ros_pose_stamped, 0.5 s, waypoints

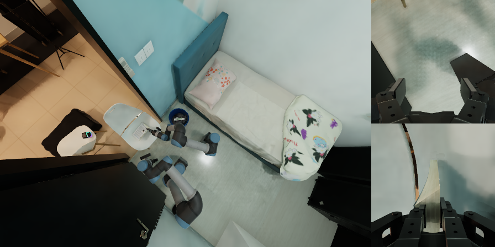R 626 283 483, 87 38 -31, -30 -7 -95, 14. L 233 403 757, 0 0 -100, -29 -96 0, 66. Camera 113 84 1964, 17 -15 -97, -65 -76 1
right_pose: {position: {x: 0.6255, y: 0.2832, z: 0.4831}, orientation: {x: -0.664, y: 0.461, z: -0.307, w: 0.502}}
right_gripper: {position: 0.0138}
left_pose: {position: {x: 0.2331, y: 0.4031, z: 0.7569}, orientation: {x: 0.989, y: -0.146, z: 0.000, w: 0.000}}
left_gripper: {position: 0.0658}

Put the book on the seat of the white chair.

right_pose: {position: {x: 0.6278, y: 0.2839, z: 0.4801}, orientation: {x: -0.691, y: 0.475, z: -0.289, w: 0.462}}
right_gripper: {position: 0.0239}
left_pose: {position: {x: 0.2330, y: 0.4030, z: 0.7568}, orientation: {x: 0.989, y: -0.146, z: 0.000, w: 0.000}}
left_gripper: {position: 0.0657}
